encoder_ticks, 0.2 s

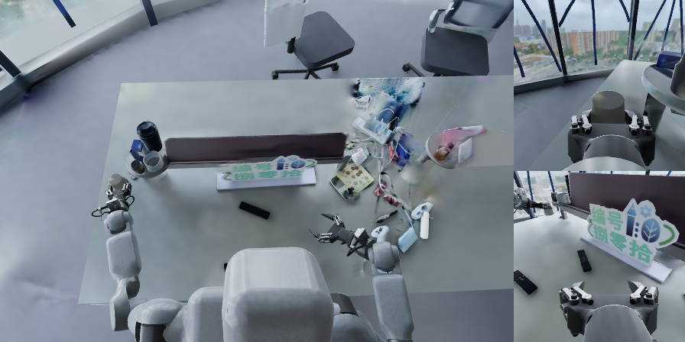R joints 78 -51 -119 115 21 -20 -54, 364 -277 173, 56 59 -57, 72 -69 0, 89. L joints 51 -57 -38 -63 -29 15 -2, 617 606 90, 85 34 -41, 37 -93 0, 64. Camera 17 -2 1394, 44 -3 -90, -4 -100 1
2932,1470,689,3361,2281,1817,1435,89,2623,1398,1616,1326,1720,2223,2026,64

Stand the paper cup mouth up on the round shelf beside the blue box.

2932,1470,689,3361,2281,1817,1435,89,2625,1401,1617,1323,1720,2225,2026,52
